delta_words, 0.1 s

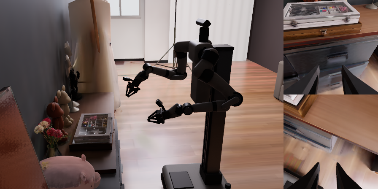R -103 706 1921, -56 76 -32, -50 0 87, 25. L 49 739 1579, -94 32 12, 12 0 99, 34. Base. Camera 853, 0 34 94, 100 0 0

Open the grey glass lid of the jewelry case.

R open 1 L tipaway 0 open 1 B510503500
